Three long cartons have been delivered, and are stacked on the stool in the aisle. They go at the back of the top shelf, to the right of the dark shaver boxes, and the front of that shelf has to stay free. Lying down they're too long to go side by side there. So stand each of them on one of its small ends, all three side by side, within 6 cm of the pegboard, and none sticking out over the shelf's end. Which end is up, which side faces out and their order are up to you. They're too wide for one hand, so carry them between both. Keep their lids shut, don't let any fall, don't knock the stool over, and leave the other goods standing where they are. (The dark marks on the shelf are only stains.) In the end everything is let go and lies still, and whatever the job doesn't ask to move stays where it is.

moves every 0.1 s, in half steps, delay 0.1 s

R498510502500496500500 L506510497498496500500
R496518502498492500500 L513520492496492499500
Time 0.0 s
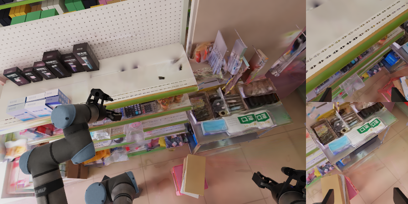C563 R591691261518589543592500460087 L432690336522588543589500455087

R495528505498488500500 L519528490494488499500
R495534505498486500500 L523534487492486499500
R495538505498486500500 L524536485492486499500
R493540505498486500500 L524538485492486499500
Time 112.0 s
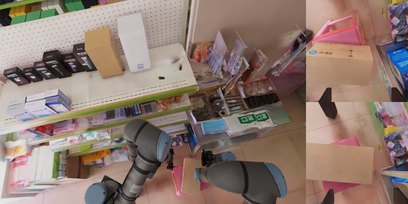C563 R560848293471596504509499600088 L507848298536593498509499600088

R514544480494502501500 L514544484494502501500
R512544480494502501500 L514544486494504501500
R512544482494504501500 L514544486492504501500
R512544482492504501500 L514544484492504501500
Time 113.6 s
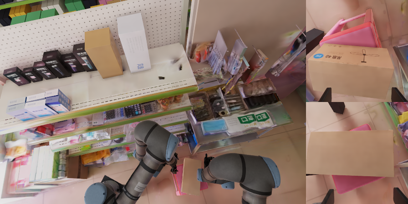C563 R567869284469595494514511598088 L514869291534593485514511598088

R514542480492502501500 L514542486492504501500
R512542482492502501500 L514542486494502501500
R512538482494502501500 L512538486494502501500
R510536485494502501500 L512536486494502501500
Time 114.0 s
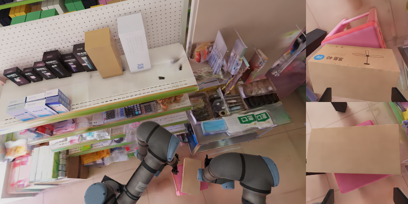C563 R568874282469595491515514598088 L515874290533592481515514598088

R510532485 L511532489
R508530487496502501500 L509530489494502501500
R509526489 L509526491
R507524489496502501500 L507524491
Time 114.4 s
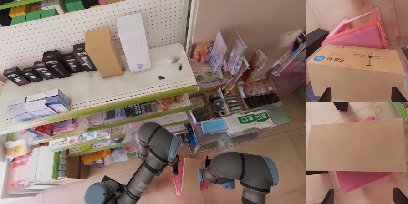C563 R570878280468594489515516597088 L517878288533592479516516597088

R507522491 L507522491496502501500
R505520491 L507520493
R505514493 L505514493
R503512494498502500500 L505512495
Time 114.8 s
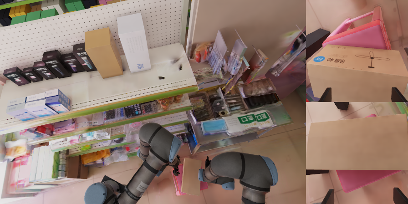C563 R570881279468594488516518597088 L517881287533592478516518597088

R503512496 L503512496
R503512496 L503512496498502500500
R503512496496502501500 L503512496
R503510496 L503510496
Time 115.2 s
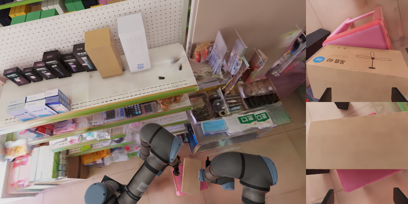C563 R571882278468594488516518597088 L518882287532592477516519597088

R503510496 L503510496
R503510496 L503510496
R501508496 L503508496498500500500
R501508496 L503508496
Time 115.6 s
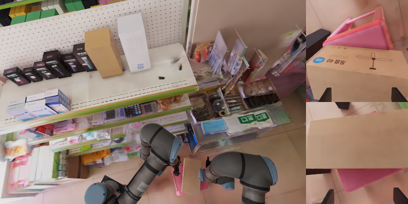C563 R571884278468594487517520597088 L518883287532592476517519597088

R501508496 L503508496
R502508498 L501508496
R502508498 L501508496498502500500
R502508498498500500500 L501508496
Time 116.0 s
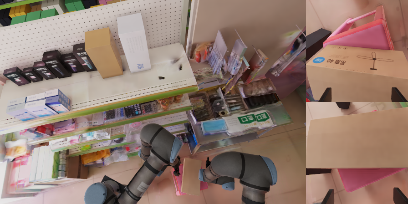C563 R572885277468594486517520597088 L519884286532592476517520597088

R504508498 L504508498
R504508498 L504508498
R503508496 L504508498
R502506498 L502506498
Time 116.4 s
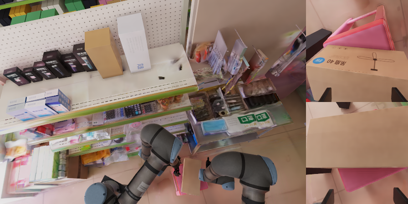C563 R572885277468594486517520596088 L519885286532591475517520596088

R500504498 L502504498
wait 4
R498512500 L502512498
R496522499 L503524496
R494534497 L503534496
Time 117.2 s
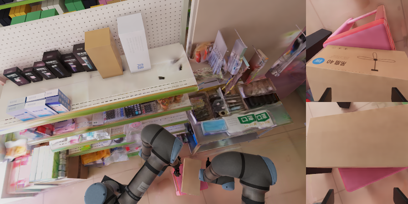C563 R572886276468593486517521596088 L519886286532591475518520596088

R494542497 L505540495
R492546497 L505544493
R491546495 L507546493
R491548495 L507548493
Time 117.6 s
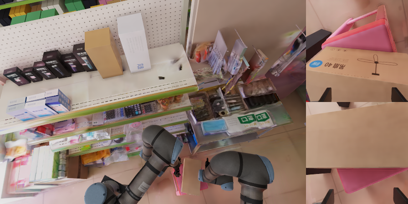C563 R571891276468594486517521596088 L520891285532591475518521596088

R491546495 L507548493
R492548497 L507548495
R492548497 L508548497
R492548499 L508548497
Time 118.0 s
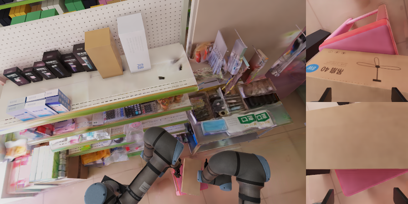C563 R570897275468594486517521596088 L521897284532591475518521596088

R492548499 L508548497
R492548499 L508548497
R492548499 L506548497
R492548499 L506548497
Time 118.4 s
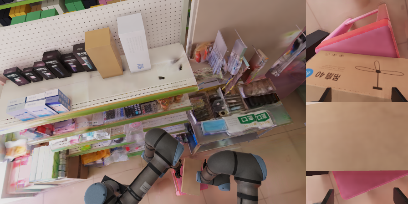C563 R569903275468594486517521596088 L521903283532591475518521596088

R492548499 L506548497
R488546500 L510546497
R484546502 L514546498
R482546502 L518546498
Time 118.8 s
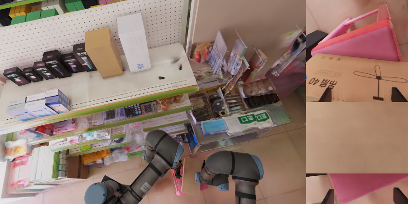C563 R568908275468594486517521596088 L522908283532591475518521596088

R480544503 L520546497
R478544503 L520544497
R482534502 L516534498
R484524504 L514524498
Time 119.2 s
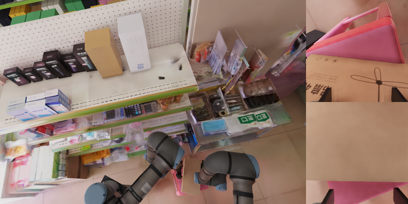C563 R566914275468594486517521596088 L525914283532591475518520596088

R484514504 L514514498
R484506504 L514506498
R484502504 L514504498
R486500502 L514500498
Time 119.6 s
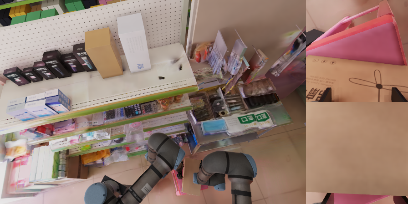C563 R565916276468594486517521596088 L526916282532591475518521596088

R486500502 L512500498
R490500501 L510500499
R490500501 L510498501
R488488502 L508486501
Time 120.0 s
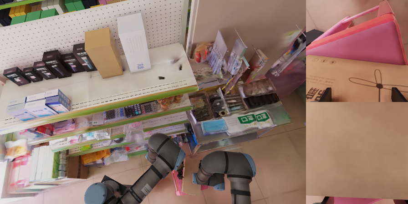C563 R564916276468594486517521596088 L527916282531592475517521596088

R488476503 L508472501
R488464503 L506462501
R489454507502500502500 L509450505
R489448507 L509446507504498498500
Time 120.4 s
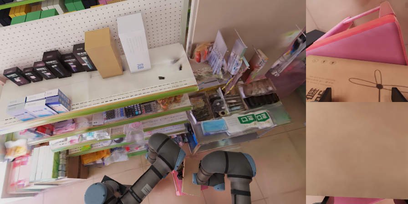C563 R564915275468594485517521596088 L526915281531592474517521596088

R489446509504500501500 L509444507
R489446511506498501500 L509442509506498497500
R489446511506498501500 L507442509505498495500
R489446511506498501500 L507442509507498495500
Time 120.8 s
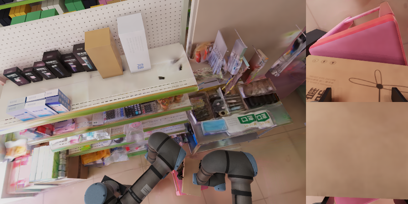C563 R563909275469594486517520596088 L526909281531592475517520596088

R487446512506498501500 L507442509507498495500
R487444512508498501500 L507442509507498495500
R487446512508498501500 L507442509508498497500
R489458509506498501500 L509454509506498497500
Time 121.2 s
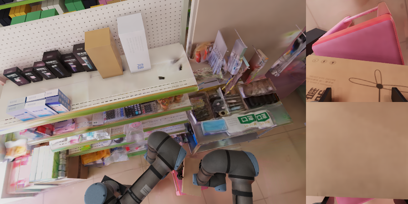C563 R563903276469594488516518597088 L525904281532592478516518597088

R491470509 L509464509
R491480507 L511476509
R493486507 L511482507
R493490507 L511486507
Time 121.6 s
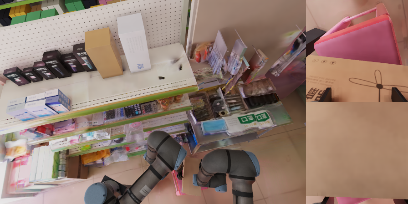C563 R562900276469595490516516597088 L525900282531593479515517597088

R493492507 L513488506
R493494507 L513490506
R493494507 L513490508
R493494505 L513490508
R493494505 L513490508
R493494505 L513490508
R493494507 L513490508
R493494507 L513490508
R493494507 L513490508
R493494507 L513490506
R493482507 L511478509
R491472509504498501500 L509466509505500495500
R489460509 L507456509505500495500
R489452511506498501500 L507448509507498495500
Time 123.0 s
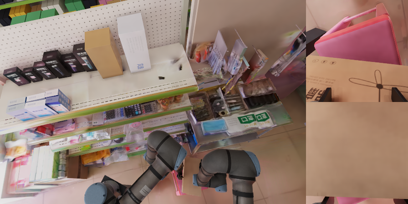C563 R562898277469595490516516598088 L525899282531593479515516597088

R487448512506498501500 L505444509507498495500
R487446512508498501500 L505442509507498495500
R487446512508498501500 L505442509507498495500
R487446512508498501500 L505442509508498497500
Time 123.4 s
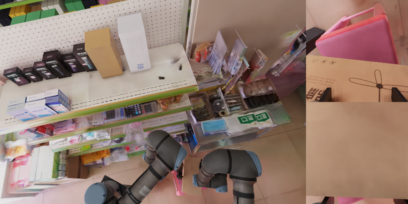C563 R562893277470595492515513598088 L524893282532593482515514598088

R489446511508498499500 L505442509508498497500
R487446512508496499500 L505442509510498497500
R487446512508496501500 L505442509509498495500
R487446512508496501500 L505442511509498495500
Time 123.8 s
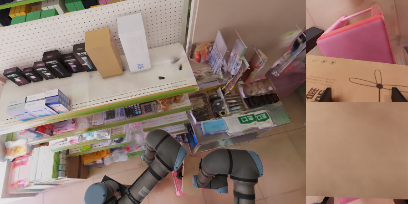C563 R561887278470595494514510598088 L524887282533593485514511598088

R487446512508496501500 L505442511509498495500
R487446512508498501500 L505442511507498495500
R487446512508498501500 L505442511508496497500
R487446512508498501500 L505442509508496497500
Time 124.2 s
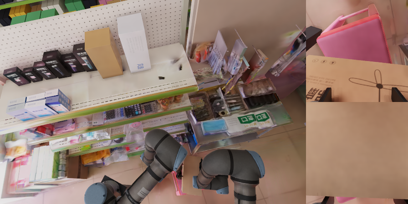C563 R560881279471596497513507599088 L523882283533593488513508599088

R487446512508496501500 L505442509510496497500
R487446512508496501500 L505442509510498497500
R488446514508496501500 L505442511509498495500
R488446514508496501500 L505440511509498495500
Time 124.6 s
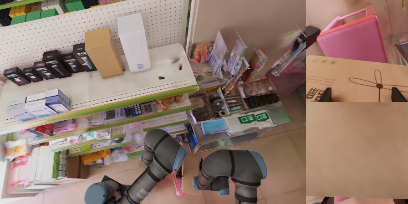C563 R560875280471596499512504599088 L522876283533594491512506599088

R488446514508496501500 L505440511509498495500
R487446512508496501500 L505440511509498495500
R487446512508496501500 L505440511510498497500
R487446512508498501500 L505442511510498497500
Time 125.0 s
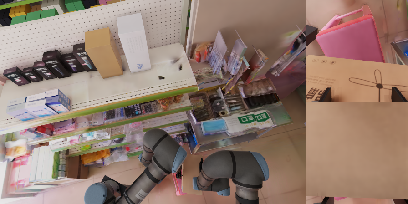C563 R559870281471596502511501599088 L522870284534594494511502599088

R487446512508498501500 L505442511510498497500
R487446512508496501500 L505442511510496497500
R488446514508496501500 L505442511509496495500
R488446514508496501500 L503442512509496495500
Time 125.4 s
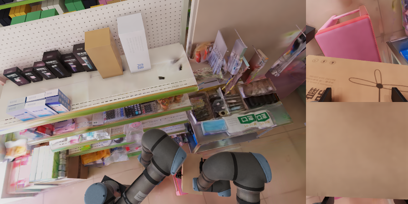C563 R559864282472596504510498599088 L521864285534594497510499600088

R488446514508496501500 L503442512509498495500
R487446512508496501500 L503442512510498497500
R487446512508496501500 L503440512510498497500
R487446512508496501500 L505442511510498497500
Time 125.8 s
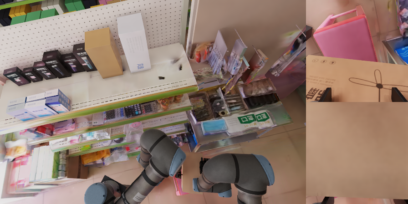C563 R558858283472596507509495600088 L520858286535594501509496600088

R488446514508496501500 L505442511510498497500
R488446514508496501500 L505442511509498495500
R488446514508496501500 L506442513509498495500
R488446514508496501500 L506442513509496495500
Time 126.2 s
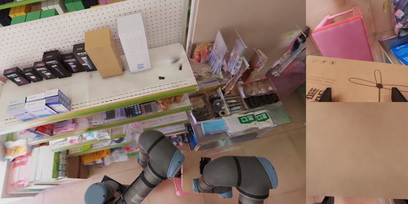C563 R557852284472596510507492599088 L520852286535594504508493599088

R488446514508496501500 L506442513510496497500
R488448514510496503500 L505442511510496497500
R488448514510496503500 L503442512510498497500
R487448512508496503500 L503442512510498497500
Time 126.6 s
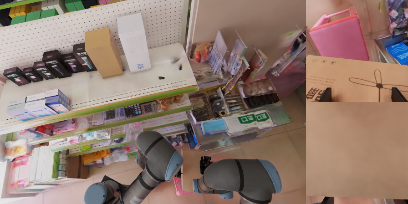C563 R557846286472595512506489599088 L519847287535593508506489599088

R486446514508496503500 L503442512510498497500
R486446514508496501500 L504442514510498497500
R486446514508496501500 L504442514510498497500
R488448514508496501500 L504444514510498497500
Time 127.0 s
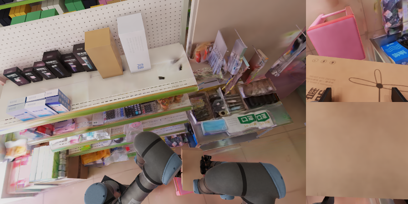C563 R556840287472595516505485599088 L519841288535593511505486599088

R488448514508496501500 L506442513510496497500
R488448514510496503500 L505442511510496497500
R488448514510496503500 L505442511510496497500
R486448514508496503500 L503444512510498497500
